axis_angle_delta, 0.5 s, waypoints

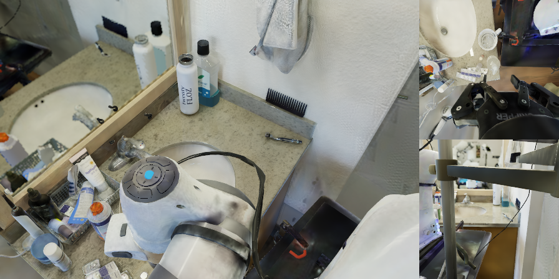R 258 252 272, 0 0 -100, -100 -2 0, 70. Camera 56 347 942, 46 -44 -77, -69 -72 0

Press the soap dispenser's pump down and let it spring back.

done
